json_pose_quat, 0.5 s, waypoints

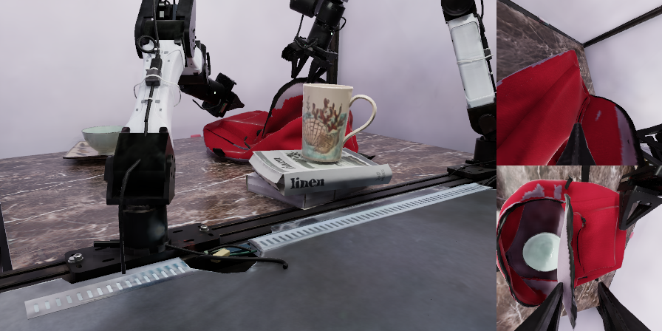R 370 -149 202, 34 21 -92, 88 26 39, 49. L 493 -32 130, 25 -90 -37, -26 -43 87, 0. Camera -552 563 269, 83 -49 -25, -51 -86 -1
{"right": {"position": [0.370, -0.149, 0.202], "rotation": [0.076, 0.578, 0.791, 0.188], "gripper": 0.049}, "left": {"position": [0.493, -0.032, 0.130], "rotation": [0.534, 0.825, -0.042, 0.180], "gripper": 0.000}}

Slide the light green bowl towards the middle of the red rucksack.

{"right": {"position": [0.429, -0.123, 0.223], "rotation": [0.176, 0.561, 0.770, 0.247], "gripper": 0.050}, "left": {"position": [0.493, -0.031, 0.131], "rotation": [0.537, 0.823, -0.044, 0.181]}}
